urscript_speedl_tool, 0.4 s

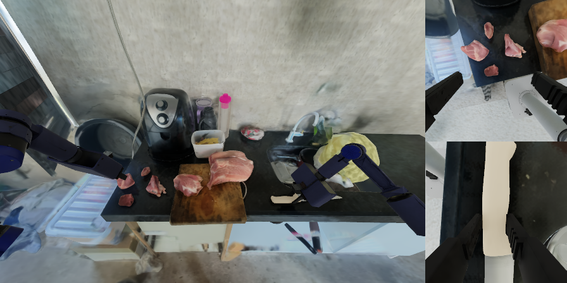R 363 577 348, -37 93 -4, -10 0 99, 27. L -338 403 324, 8 93 35, 97 0 -23, 82. Base. Camera 600, 1 61 79, 100 -2 0

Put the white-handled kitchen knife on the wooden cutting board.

speedl(in_tool([0.111, -0.006, -0.050, -0.02, -0.01, 0.09]), a=5) # right
rq_move(194) # right
speedl(in_tool([0.000, 0.000, 0.000, 0.00, 0.00, 0.00]), a=5) # left
rq_move(0) # left
set_base([0.000, 0.000, -0.003])
